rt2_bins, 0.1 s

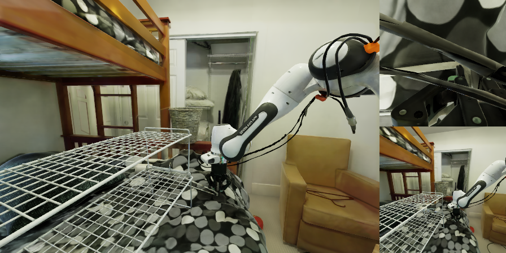R 582 53 51, -2 2 -100, -86 -51 1, 15. Camera 71 528 514, 84 -51 -18, -51 -86 1

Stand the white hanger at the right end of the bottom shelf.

0 128 128 128 128 128 128 255
